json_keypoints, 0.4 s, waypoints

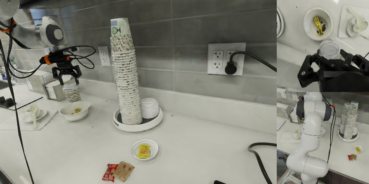R 597 360 143, 0 1 -100, -58 81 1, 88. Camera 215 -515 423, 67 64 -39, 65 -75 -11
{"arm": {"points": [597.4, 358.6, 263.1, 628.4, 315.7, 142.6, 565.5, 403.8, 143.6]}}

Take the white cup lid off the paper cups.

{"arm": {"points": [598.5, 359.3, 262.9, 630.1, 315.5, 142.8, 567.0, 403.5, 142.9]}}
